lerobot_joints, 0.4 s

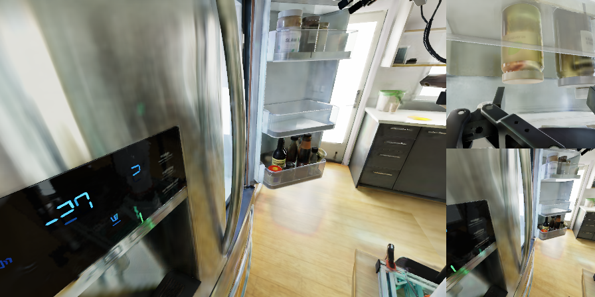R joints -29 -9 -26 -65 33 106 -34, 404 -389 757, 84 -22 -50, 27 96 3, 88. Camera 322 455 607, 52 -74 -43, -82 -57 -3
{"j1.pos": -28.9, "j2.pos": -9.2, "j3.pos": -25.6, "j4.pos": -65.1, "j5.pos": 33.2, "j6.pos": 105.9, "j7.pos": -34.0, "grip.pos": 100}

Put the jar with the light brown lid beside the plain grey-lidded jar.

{"j1.pos": -29.6, "j2.pos": -0.8, "j3.pos": -29.5, "j4.pos": -55.8, "j5.pos": 38.1, "j6.pos": 103.5, "j7.pos": -36.0, "grip.pos": 100}
